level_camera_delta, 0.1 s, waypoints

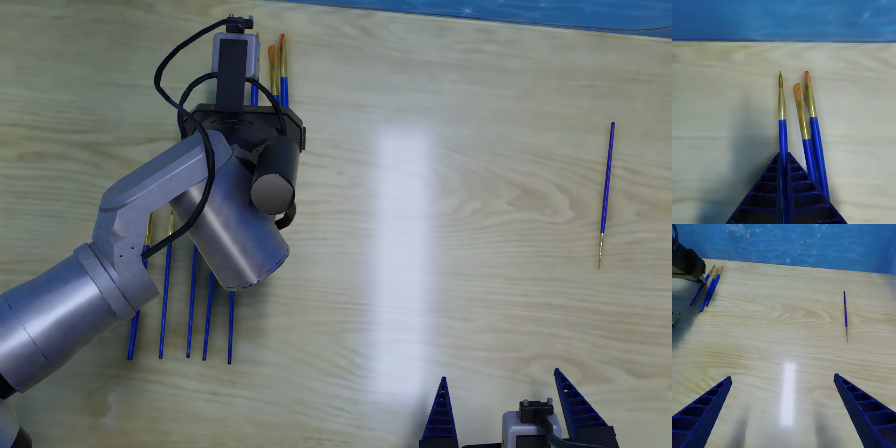R 153 848 -16, -5 57 82, 100 -1 7, 103. L -91 959 276, 2 82 57, 100 0 -4, 8. Camera 971, 0 99 15, 100 0 0

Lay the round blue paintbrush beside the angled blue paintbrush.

L498466496500501500492
